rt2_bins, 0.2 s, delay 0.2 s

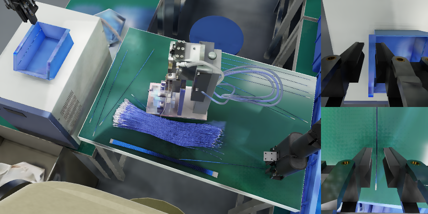R 380 -302 28, 2 1 -100, 99 16 2, 15. L 561 580 199, 0 0 -100, 1 -100 0, 16. Camera 69 -40 938, 40 13 -91, 32 -95 0

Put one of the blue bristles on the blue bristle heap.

0 128 128 127 128 128 128 197 128 128 128 128 128 128 196
